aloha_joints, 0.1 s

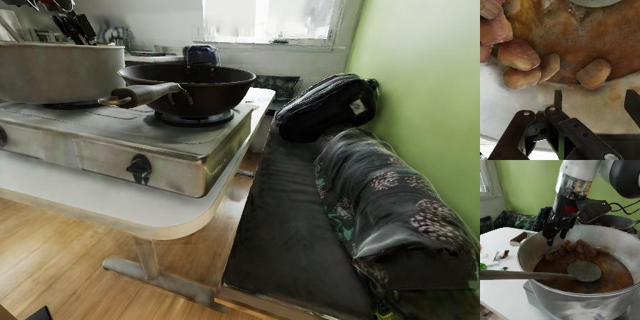R joints 15 15 22 -116 -31 150 48, 559 382 258, 37 8 -92, -18 98 1, 68. Camera 259 -478 287, 71 50 -50, 60 -80 5
[0.254, 0.261, 0.385, -2.032, -0.533, 2.612, 0.839, 0.77]

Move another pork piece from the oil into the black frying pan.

[0.286, 0.321, 0.360, -1.989, -0.588, 2.630, 0.899, 0.77]
